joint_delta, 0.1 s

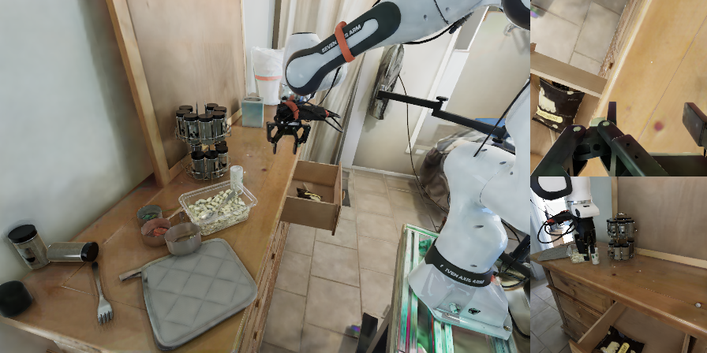R joints 38 0 -51 -127 3 129 39, 523 -117 124, 4 4 -100, 80 60 5, 64. Camera 234 599 505, 38 -76 -53, -88 -47 5

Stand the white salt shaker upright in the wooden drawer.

R509568520566532458529501
